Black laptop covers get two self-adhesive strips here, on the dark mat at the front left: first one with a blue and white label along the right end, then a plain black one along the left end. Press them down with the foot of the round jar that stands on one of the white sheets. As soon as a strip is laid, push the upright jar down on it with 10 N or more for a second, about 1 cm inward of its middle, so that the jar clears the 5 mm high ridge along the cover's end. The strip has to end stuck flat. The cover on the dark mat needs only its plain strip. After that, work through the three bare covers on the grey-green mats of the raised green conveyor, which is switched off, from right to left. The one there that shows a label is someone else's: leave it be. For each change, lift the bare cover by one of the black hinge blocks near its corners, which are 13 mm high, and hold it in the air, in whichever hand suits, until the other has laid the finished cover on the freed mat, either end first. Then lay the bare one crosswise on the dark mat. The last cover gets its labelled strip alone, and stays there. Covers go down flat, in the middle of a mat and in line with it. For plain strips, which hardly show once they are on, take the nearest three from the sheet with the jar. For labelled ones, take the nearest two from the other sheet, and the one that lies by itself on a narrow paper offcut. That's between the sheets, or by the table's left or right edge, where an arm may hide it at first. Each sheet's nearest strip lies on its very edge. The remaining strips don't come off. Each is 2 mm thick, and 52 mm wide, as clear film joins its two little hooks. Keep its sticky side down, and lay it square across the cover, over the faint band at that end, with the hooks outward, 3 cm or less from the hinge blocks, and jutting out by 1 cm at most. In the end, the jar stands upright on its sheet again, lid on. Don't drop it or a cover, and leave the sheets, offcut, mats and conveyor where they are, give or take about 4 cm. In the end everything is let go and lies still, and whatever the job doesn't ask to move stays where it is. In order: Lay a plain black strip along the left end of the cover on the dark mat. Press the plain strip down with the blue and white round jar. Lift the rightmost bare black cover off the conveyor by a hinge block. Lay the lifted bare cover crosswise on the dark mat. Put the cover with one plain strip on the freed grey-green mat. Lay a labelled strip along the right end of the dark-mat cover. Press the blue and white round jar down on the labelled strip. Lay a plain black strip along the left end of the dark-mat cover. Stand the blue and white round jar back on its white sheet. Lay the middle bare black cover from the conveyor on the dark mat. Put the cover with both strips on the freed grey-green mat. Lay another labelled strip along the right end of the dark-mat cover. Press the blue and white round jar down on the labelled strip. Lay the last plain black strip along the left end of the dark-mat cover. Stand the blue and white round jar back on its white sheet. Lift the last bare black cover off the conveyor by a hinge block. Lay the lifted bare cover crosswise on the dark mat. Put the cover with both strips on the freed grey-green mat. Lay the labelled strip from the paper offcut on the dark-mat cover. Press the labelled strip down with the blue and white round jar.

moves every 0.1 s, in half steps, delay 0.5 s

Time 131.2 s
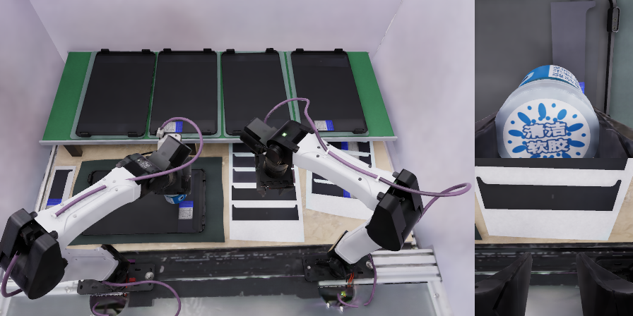C560 R533707343501598519600498504040 L463717350503588548600497498067

R629450501518478506500 L491546496499496509490
R620446500521486505500 L489542495497496510490
R587444498521492505500 L487538491497496510490
R561442504522494503500 L485538490495498511490
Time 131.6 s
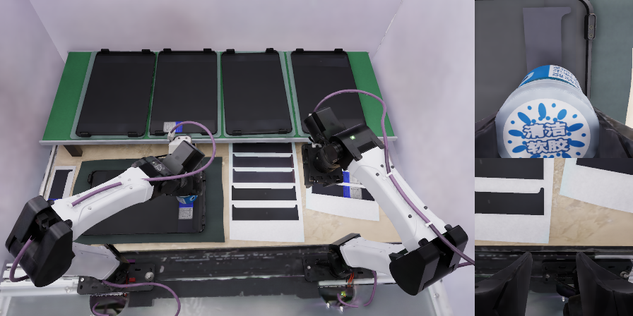C560 R561698346500595531600499505040 L468721352505586551600494500067

R521454508519490504500 L477540477491498513490
R497466510515488503500 L471546465487500515490
R486472512512488504500 L455562439475500521490
R483474513512490504500 L438578414463502528490
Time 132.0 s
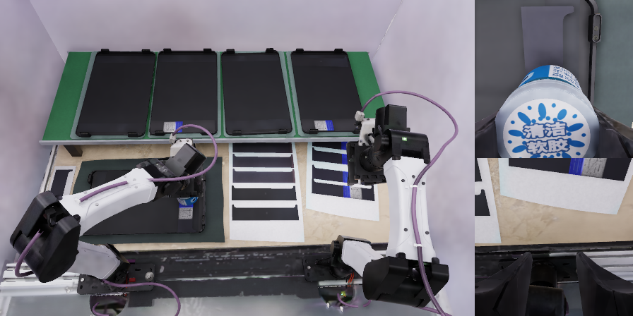C560 R589693345503594535600498497040 L468726352503587550600496501067

R486474512512492504500 L433584401455502532490
R486472512512494504500 L427588392450504533490
R487474511512496504500 L425590388448504534490
R491482509508498503500 L424590387448504534490
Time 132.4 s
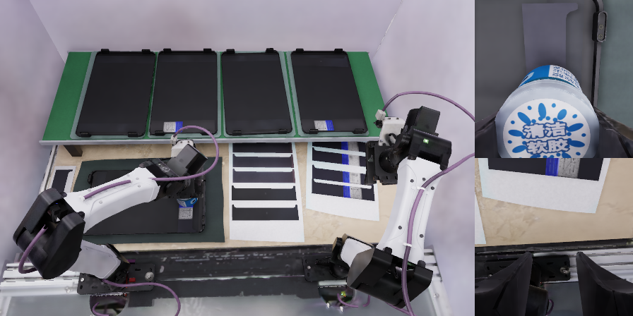C560 R594691344503592538600498498040 L468727352502588548600497501067

R493492503 L424590387448504534490
R496498499 L425588388450504533490
L425586388450504533490
L425586388450504533490
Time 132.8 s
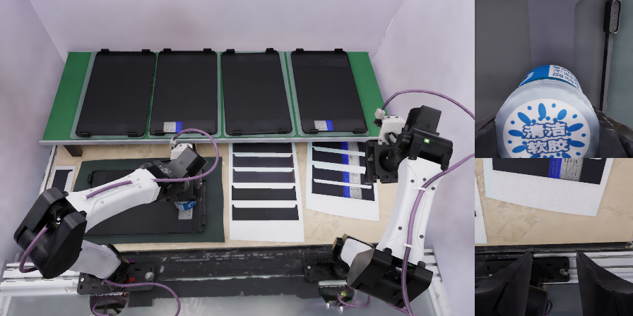C560 R593689345501591541600499501040 L467729350500589546600499501067

L425588388450504533490
L425588388450504533490
L424588389450502533490
L425588388450502533490
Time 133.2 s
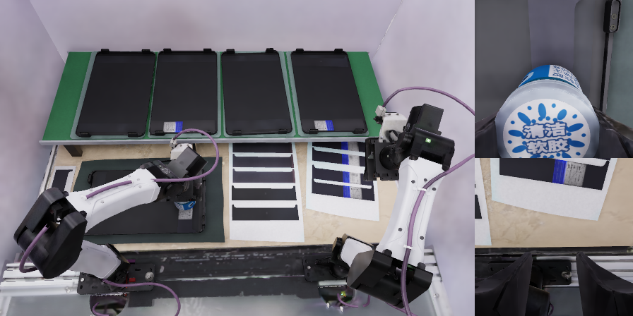C560 R592688346499590543600500502040 L467729350500589546600499501067

L425588388450504533490
L424586389450504533490
L430580398454502531490
L435574405457502529490
L454552437473500520490
L475528470489500512490
L490510490499498504490
L501492508510498497490
L503488510512498497490
L503484512512498497490
L503488510511498498490
L498494506507498500490
L497496505507498500490
L498498503507498500490
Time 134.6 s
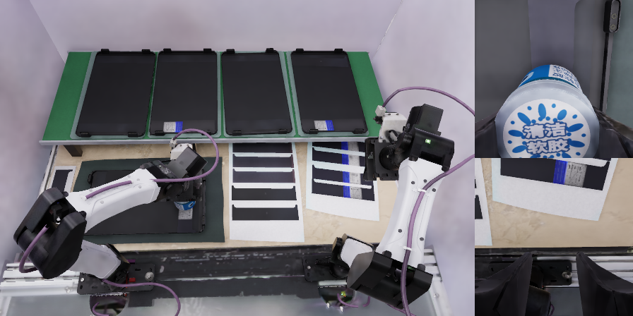C560 R592688346499590543600500502040 L467729350501588547600499501067

L498498503507498500490
L498498503506498502490
L496500502
L496504499
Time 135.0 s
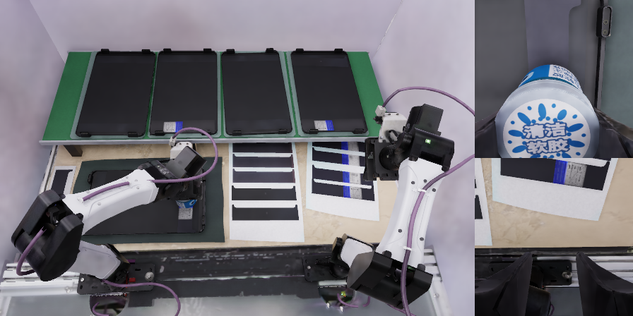C560 R592688346499590543600500502040 L468727351502587549600497501067

L495504497
L495506497
L496506495
L496508495
L498506496
